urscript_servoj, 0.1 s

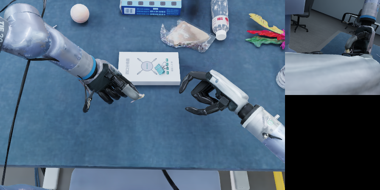R joints 1 -95 32 -86 39 -45 -113, 281 -81 169, -34 94 -9, 89 35 29, 35, tips -15 100 106, -35 130 127, -33 76 79, -49 76 68, -62 75 55. L joints -61 -75 -33 -97 -84 33 73, 308 32 130, -33 -92 -21, 58 -2 -81, 31, tips 5 96 111, 24 124 139, 30 74 94, 41 75 75, 56 74 64. Camera -4 2 715, 47 2 -88, 5 -100 0
servoj([0.0117, -1.6552, 0.5499, -1.4983, 0.6814, -0.7877, -1.9695]) # right
rq_move(168) # right
set_thumb([-0.015, 0.100, 0.106]) # right
set_index([-0.035, 0.130, 0.127]) # right
set_middle([-0.033, 0.076, 0.079]) # right
set_ring([-0.049, 0.076, 0.068]) # right
set_little([-0.062, 0.075, 0.055]) # right
servoj([-1.0575, -1.3092, -0.5673, -1.6916, -1.4702, 0.5729, 1.2751]) # left
rq_move(180) # left
set_thumb([0.005, 0.096, 0.111]) # left
set_index([0.024, 0.124, 0.139]) # left
set_middle([0.030, 0.074, 0.094]) # left
set_ring([0.041, 0.075, 0.075]) # left
set_little([0.056, 0.074, 0.064]) # left

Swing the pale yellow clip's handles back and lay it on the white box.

servoj([0.0117, -1.6552, 0.5507, -1.4983, 0.6814, -0.7877, -1.9695]) # right
rq_move(151) # right
set_index([-0.035, 0.129, 0.127]) # right
servoj([-1.0611, -1.3397, -0.5465, -1.6700, -1.2634, 0.5149, 1.2423]) # left
rq_move(216) # left
set_thumb([0.005, 0.096, 0.112]) # left
